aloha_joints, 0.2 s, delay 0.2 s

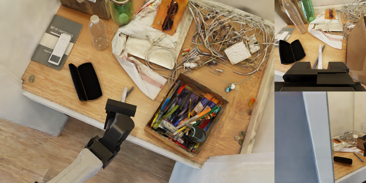R joints -14 115 66 3 -24 -14, 472 -54 50, 72 25 -65, 23 -97 -11, 14. Camera 360 -186 1007, 23 11 -97, 45 -89 0
[-0.242, 2.002, 1.160, 0.049, -0.423, -0.247, 0.18]

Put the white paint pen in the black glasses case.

[-0.163, 2.093, 1.386, -0.208, -0.713, -0.335, 0.00]
